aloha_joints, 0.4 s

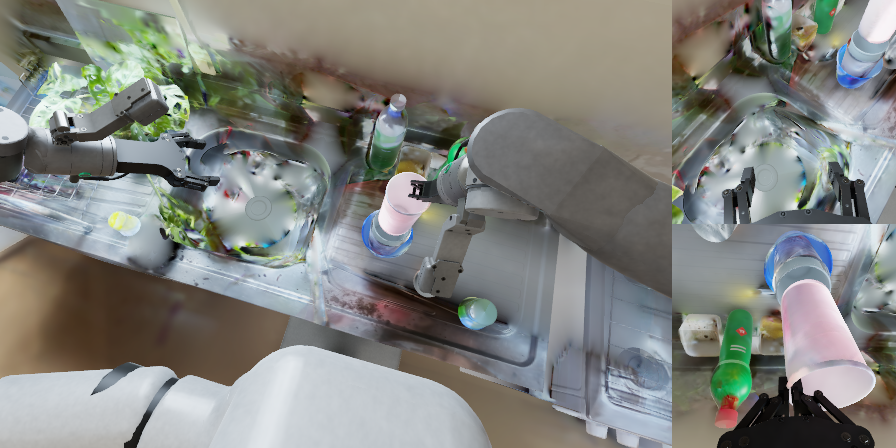R joints 145 25 -123 -107 16 -27 60, 384 -53 426, 30 7 -95, -13 99 3, 3. L joints -79 110 64 -116 -64 43 -58, 345 330 424, 47 -54 -70, -75 -66 0, 71. Camera 141 38 923, 30 8 -95, 27 -96 0
[-1.374, 1.918, 1.112, -2.031, -1.110, 0.751, -1.020, 0.98, 2.525, 0.442, -2.144, -1.867, 0.273, -0.477, 1.041, 0.04]

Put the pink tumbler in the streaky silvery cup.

[-1.374, 1.918, 1.112, -2.031, -1.110, 0.751, -1.021, 1.00, 2.503, 0.443, -2.152, -1.879, 0.245, -0.471, 1.019, 0.00]
